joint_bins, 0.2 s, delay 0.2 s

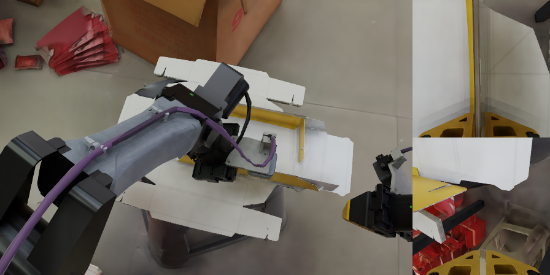R joints -23 103 51 -53 -35 -19, 243 -231 31, 3 62 -79, -14 -78 -61, 0. L joints -30 116 74 -39 22 64, 308 -21 23, -7 -39 -92, -99 11 3, 3. Camera 118 7 700, 34 4 -94, 10 -99 0

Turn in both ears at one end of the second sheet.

133 143 148 127 127 136 0 128 128 128 128 128 128 0
